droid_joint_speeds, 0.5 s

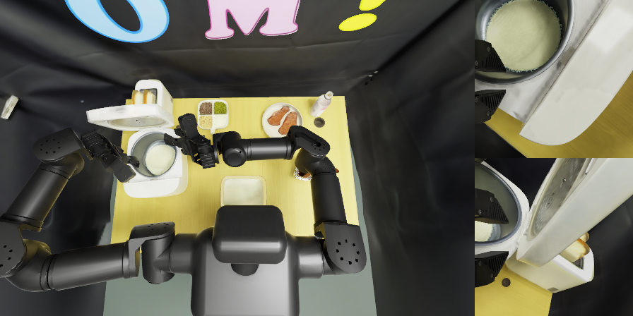R joints -72 -7 84 -101 -115 8 -51, 405 295 220, 42 70 -58, 56 -70 -44, 38. L joints -20 112 -30 -109 1 -39 -72, 278 469 178, -4 6 -100, -63 77 7, 24. Camera 152 7 1029, 19 2 -98, 0 -100 -2

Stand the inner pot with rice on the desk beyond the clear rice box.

[-0.02, 0.09, 0.12, 0.13, 0.02, -0.10, 0.08, 0.66, 0.02, -0.04, -0.04, -0.01, -0.08, 0.03, 0.05, 0.79]
